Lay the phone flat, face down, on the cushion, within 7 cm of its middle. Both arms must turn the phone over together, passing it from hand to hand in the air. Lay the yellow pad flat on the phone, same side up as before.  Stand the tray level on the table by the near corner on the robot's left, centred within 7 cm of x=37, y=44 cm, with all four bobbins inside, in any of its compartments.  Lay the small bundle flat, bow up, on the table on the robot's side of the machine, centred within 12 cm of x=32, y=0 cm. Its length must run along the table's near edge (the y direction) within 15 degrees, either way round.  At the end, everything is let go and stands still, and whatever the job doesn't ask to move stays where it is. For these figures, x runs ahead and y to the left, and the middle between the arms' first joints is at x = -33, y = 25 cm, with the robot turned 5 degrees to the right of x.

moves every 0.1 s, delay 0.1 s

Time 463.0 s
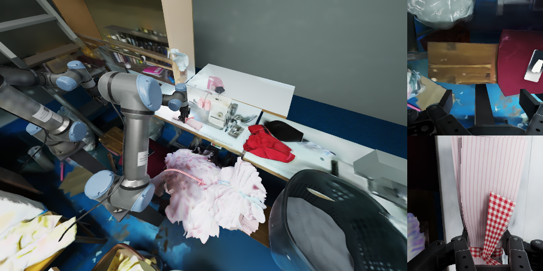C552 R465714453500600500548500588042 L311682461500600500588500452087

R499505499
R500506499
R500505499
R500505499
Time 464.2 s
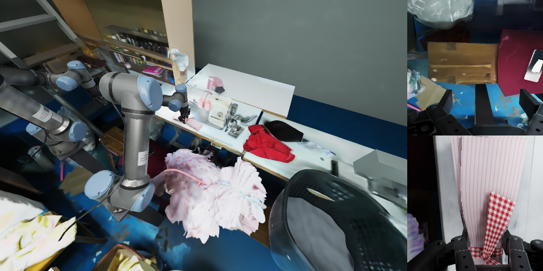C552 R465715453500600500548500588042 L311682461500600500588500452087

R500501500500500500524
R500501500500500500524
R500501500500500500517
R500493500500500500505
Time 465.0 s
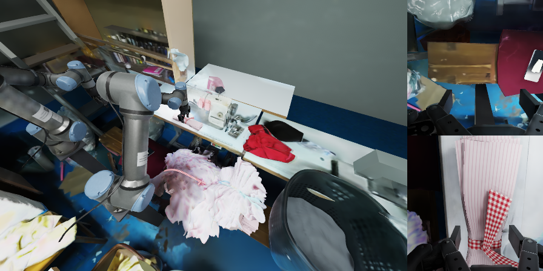C552 R465709453500600500549500587066 L311682461500600500588500452087

R522457475502510501500
R529464465502514501500
R532466461503514501500
R533469460503516501500
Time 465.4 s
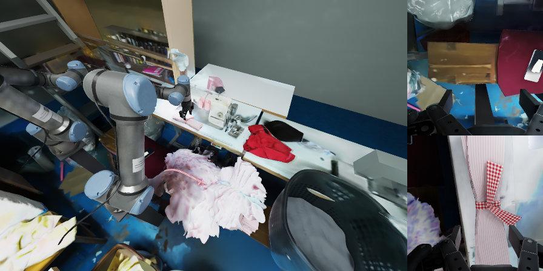C552 R473694443499600502559499580066 L311682461500600500588500452087

R534468462503516501500
R533470467503518501500
R533472470504519501500
R532474475504520501492
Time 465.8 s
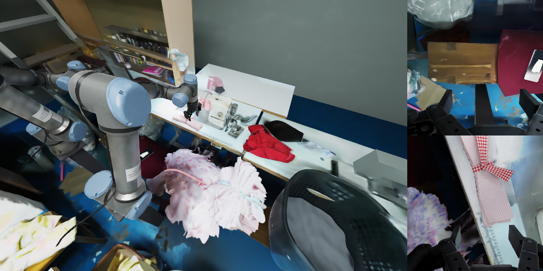C552 R487681429499600507577496563066 L311682461500600500588500452087

R532475477504521502492
R532475479504521502488
R532474480504521501500
R532473480504521501491
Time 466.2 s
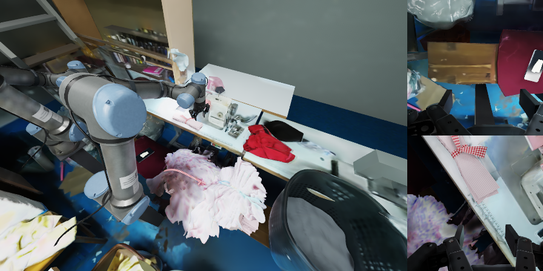C552 R498673421500599512591495541053 L311682461500600500588500452087

R532473480504521501500
R533474479504521502492
R533474479504521501500
R533474479504521501492
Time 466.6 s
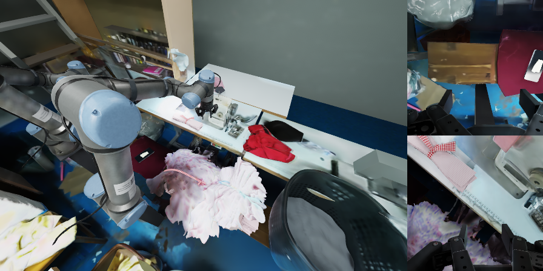C552 R510664414502599516599495515045 L311682461500600500588500452087

R533474479504521501500
R532474480504520502491
R532474479504521501495
R532474479504521501492
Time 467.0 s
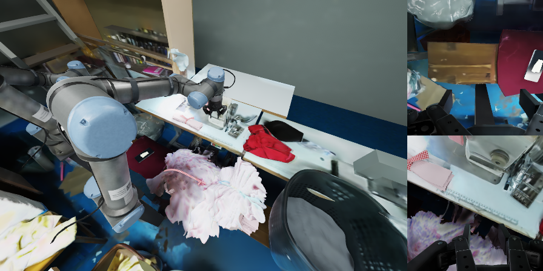C552 R520656407505598520600496492038 L311682461500600500588500452087

R533474479504521501500
R532475480504520501493
R529477481503519501500
R521484486502514501495
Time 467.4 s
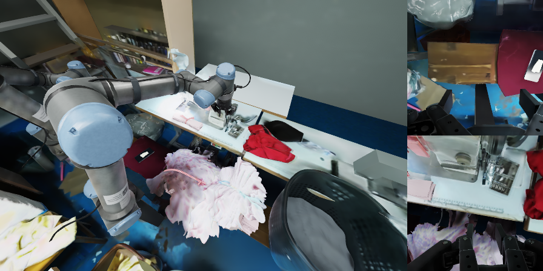C552 R533646399510597523593499464028 L311682461500600500588500452087

R516488490502510501500
R507495495501504501500
R503498497
hold
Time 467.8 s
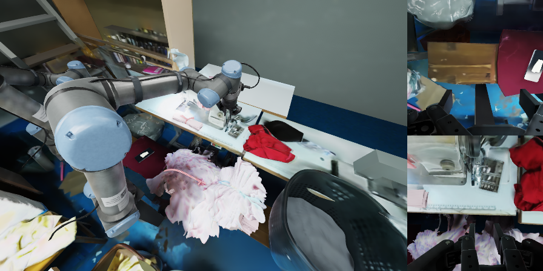C552 R537642396511597523590500456027 L311682461500600500588500452087

hold
hold
R506506504500501500500
R522521517501503499500
R542542533502506498500
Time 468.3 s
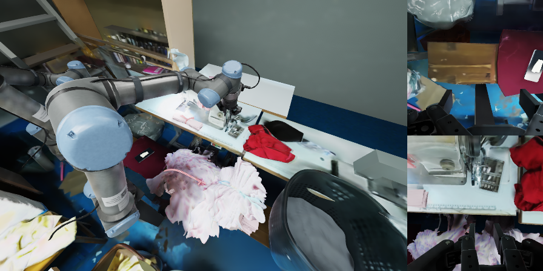C552 R538644397511597523590500456027 L311682461500600500588500452087

R559566545502508498500
R566586550502510498500
R567601549503511498500
R560608543503511498500
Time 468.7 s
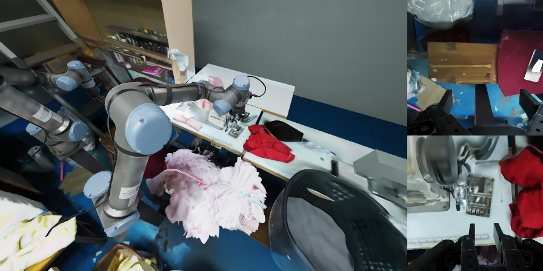C552 R562673416517595525584499445027 L311682461500600500588500452087

R550603534503510499500
R536587523502508499500
R522557513502505499500
R509526505
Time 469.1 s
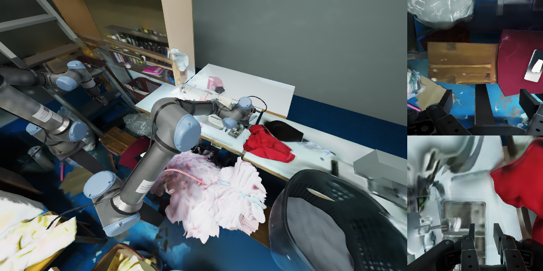C552 R576703425521594526578500437027 L311682461500600500588500452087

R503506501
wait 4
R500503500
R500507500
R499510500
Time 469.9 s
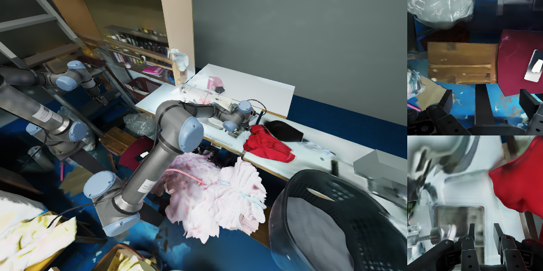C552 R577708426522594526577500436027 L311682461500600500588500452087

R499512499
R499512499
R499512499
R499508499500500500473
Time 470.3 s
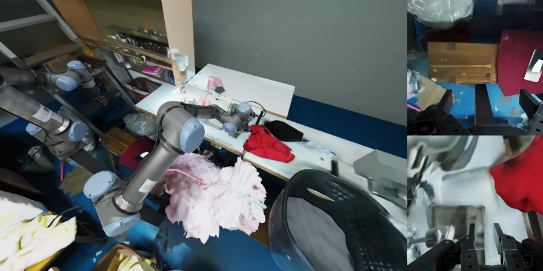C552 R577711426522594526577500436027 L311682461500600500588500452087

R499504499500500500473
R499502499500500500475
R499502499500500500490
R499502500
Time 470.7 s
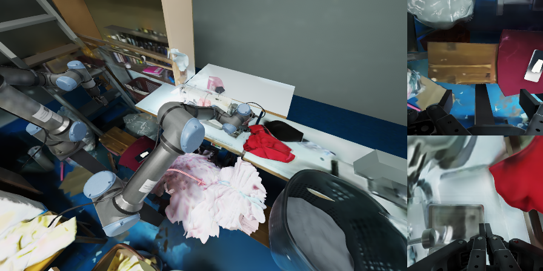C552 R577712426522594527577500436002 L311682461500600500588500452087

R498502500
R498501500
R499500499
R499499497
R500498495
R502497491
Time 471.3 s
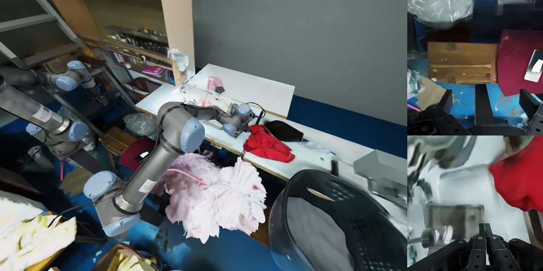C552 R577712425522594527577500436002 L311682461500600500588500452087

R503496489
R504496488
R504496489
R504495488
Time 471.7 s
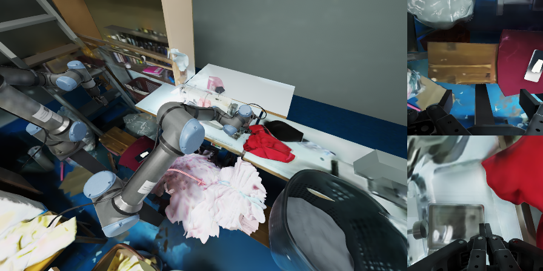C552 R578712421522594526577500436002 L311682461500600500588500452087

R503494488
R500492487
R498491487
R496490487
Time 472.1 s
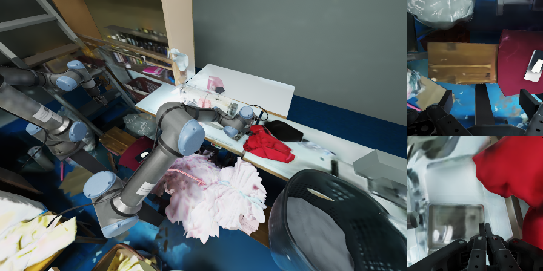C552 R579710417522594526577500436002 L311682461500600500588500452087

R497491489
R492485482
R487479473
R482473466
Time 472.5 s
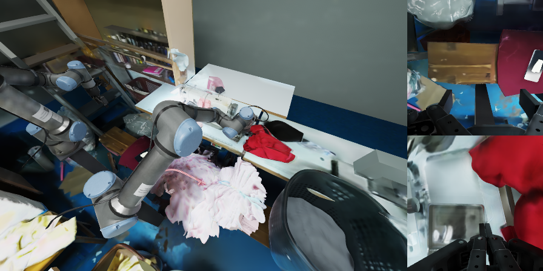C552 R576707411522594526577500436002 L311682461500600500588500452087

R482472467
R475470477500498500498
R469469486500496500498
R458466500500494500498
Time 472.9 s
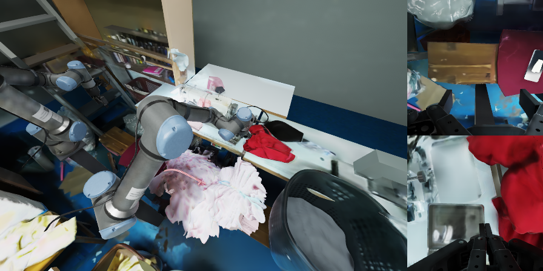C552 R567695400521594527578500438002 L311682461500600500588500452087

R451465508500492500498
R446463514500491500498
R446463514500490500498
R446463515500491500498
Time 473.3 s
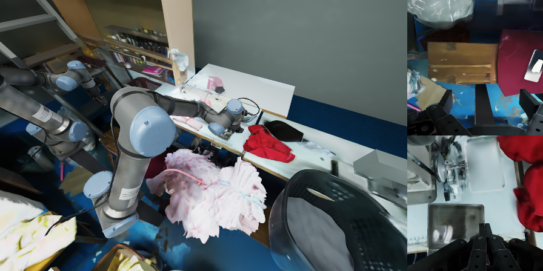C552 R548683404518594529584500446002 L311682461500600500588500452087

R446464515500490500498
R446463515500491499498
R446463514500490499498
R446463514500491500498
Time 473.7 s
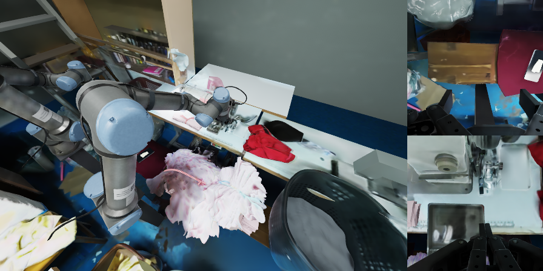C552 R529670409515594530590500456002 L311682461500600500588500452087

R446464514500490500498
R445464514500491500498
R445464514500491500498
R446464514500491500498
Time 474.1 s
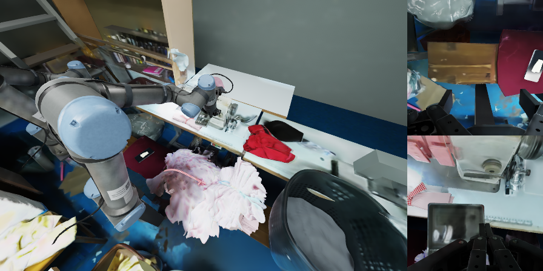C552 R512658413511594532594500466002 L311682461500600500588500452087

R446464514501490500498
R446464514501490500498
R446464514500491500498
R446465514500491500498
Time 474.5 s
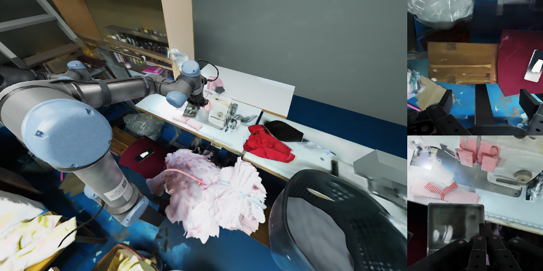C552 R492646418507594533597501477002 L311682461500600500588500452087

R446463514500491499498
R446463514501490499498
R446463514500491499498
R449465513500491500498
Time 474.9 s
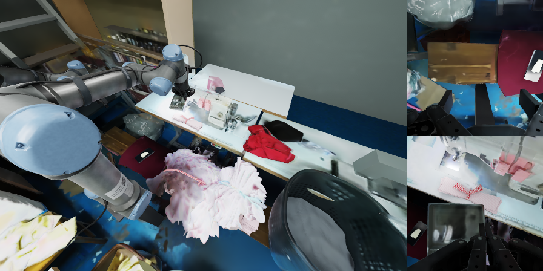C552 R473633424504594534599500489002 L311682461500600500588500452087

R451466513500492500498
R463474510501493500498
R473481507501495500498
R488491503
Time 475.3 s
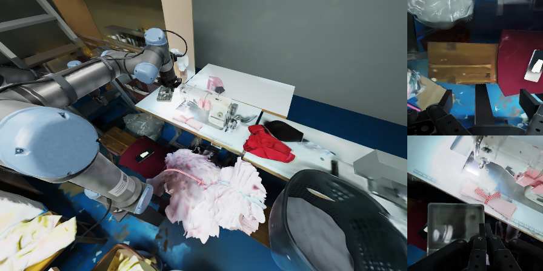C552 R457622428500594534600500498002 L311682461500600500588500452087

R494495502
R499498501
R499498501
hold
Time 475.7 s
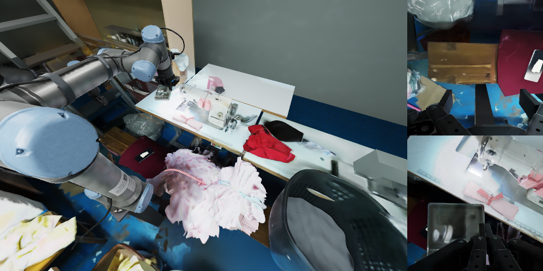C552 R455621428500594534600500500002 L311682461500600500588500452087

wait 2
R499501505
R495506522500498500498
R489515547500496500498
R481526573500494500498
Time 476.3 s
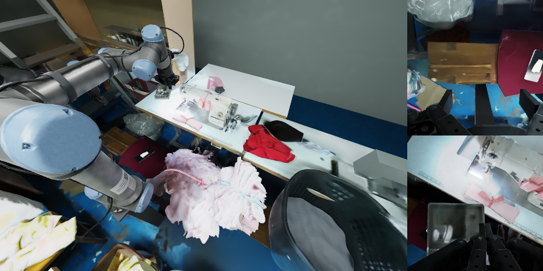C552 R453622436499594534600500502002 L311682461500600500588500452087

R471538591500493500498
R461551605499492500498
R449566611499490500498
R439580612499489500498
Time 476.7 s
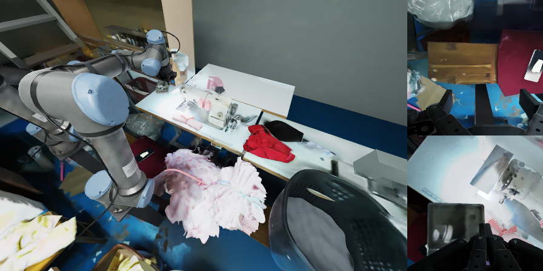C552 R440639472496594534599500512002 L311682461500600500588500452087

R428593606500489500498
R452563565500493500498
R449568557500494500498
R441579557500493500498
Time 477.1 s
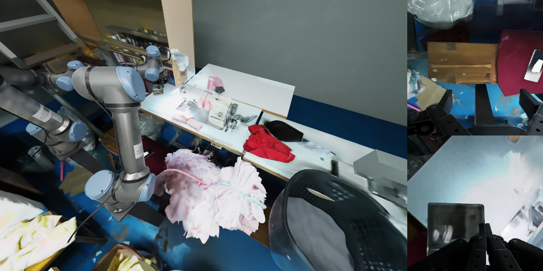C552 R421663500492594533598500522002 L311682461500600500588500452087

R447570549500494500498
R450569537500494500498
R449570532500494500498
R436587536500493500498
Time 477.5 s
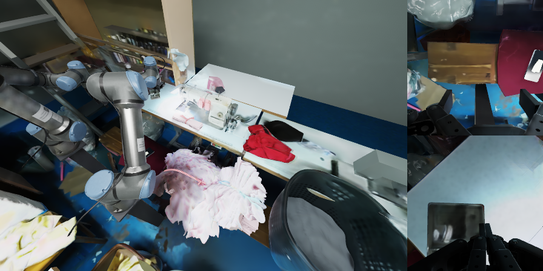C552 R398693519489594533595500531002 L311682461500600500588500452087

R451568523499495500498
R470544512500497500498
R487521505
R497507500
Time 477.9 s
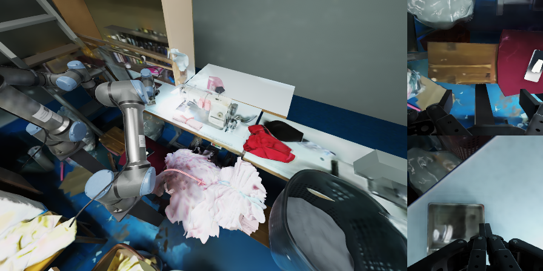C552 R385710526487594532593500536002 L311682461500600500588500452087

R501504499
R501503499
R501503499
R501503499
R501502499
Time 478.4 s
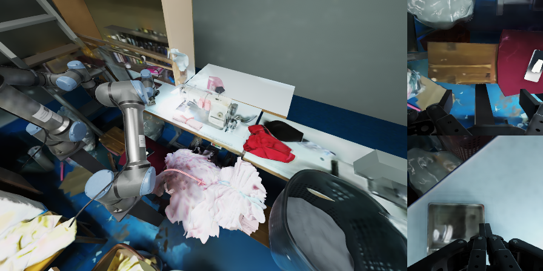C552 R385711525487594532593500536002 L311682461500600500588500452087

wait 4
R500501500
R500502500
R500503500
R500503500
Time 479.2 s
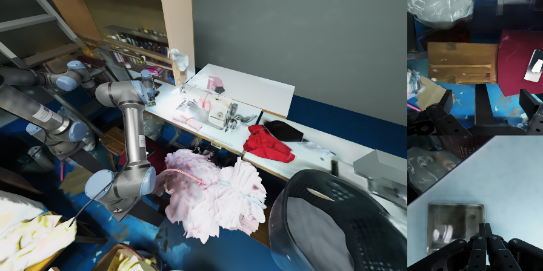C552 R385712525487594532593500536002 L311682461500600500588500452087

R500503500
R500500500
hold
hold
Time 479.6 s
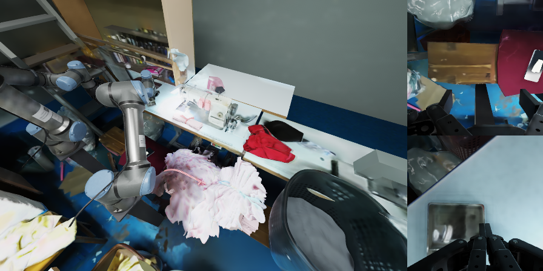C552 R385712525487594532593500536002 L311682461500600500588500452087

hold
R500500500500500500516
R500500500500500500516
R500500500500500500515
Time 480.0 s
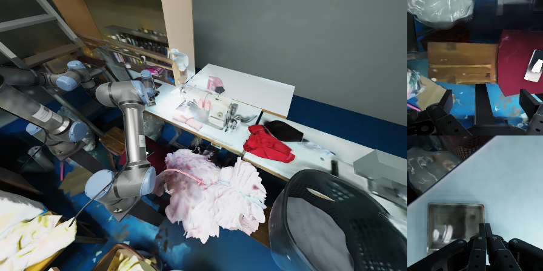C552 R385712525487594532593500536008 L311682461500600500588500452087

hold
R500487500500500500504
R500475500500500500505
R502453494501500500526
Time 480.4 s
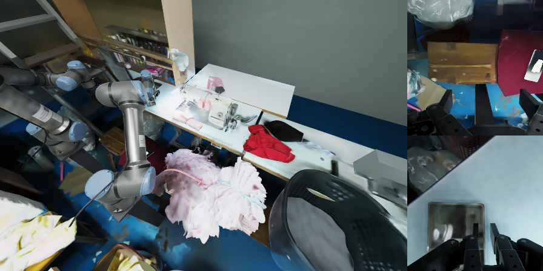C552 R385710525487594532593500536020 L311682461500600500588500452087

R503441489501500500522
R505442471501500500540
R506450459500500500537
R507455450501500500540
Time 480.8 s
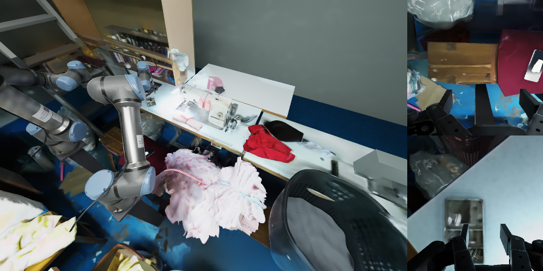C552 R386692518488594532593500536051 L311682461500600500588500452087

R506454452501500500531
R503470470501500500519
R500486488500500500507
R498498500
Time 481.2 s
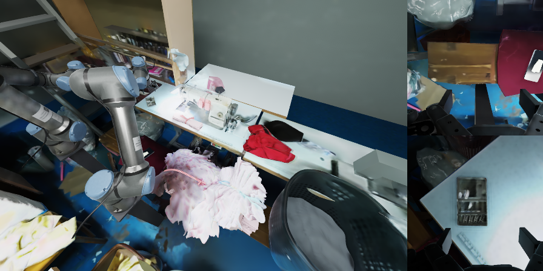C552 R389679504488594532593500536088 L311682461500600500588500452087

R498499500
R498499500
R499499500
R499499500
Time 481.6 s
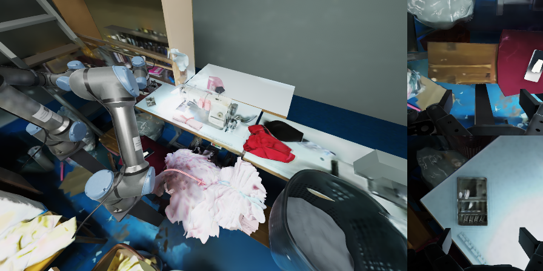C552 R388679504488594532593500536088 L311682461500600500588500452087

hold
hold
hold
hold
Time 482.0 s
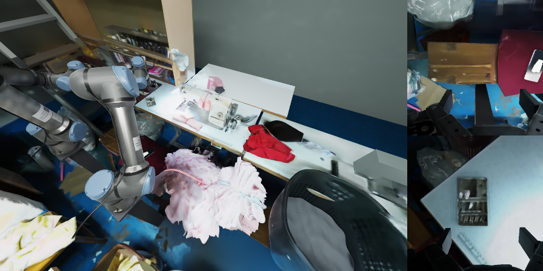C552 R388679504488594532593500536088 L311682461500600500588500452087

hold
hold
hold
hold
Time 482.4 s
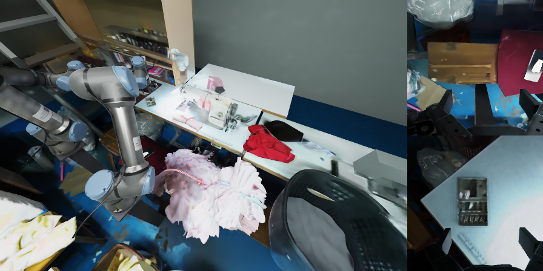C552 R388679504488594532593500536088 L311682461500600500588500452087

hold
hold
hold
hold
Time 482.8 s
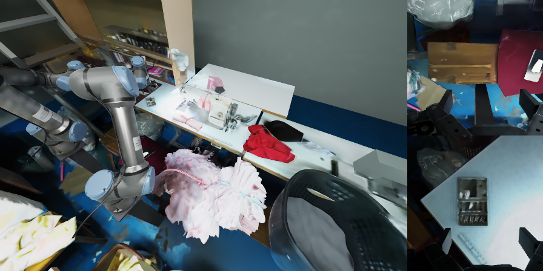C552 R388679504488594532593500536088 L311682461500600500588500452087

done
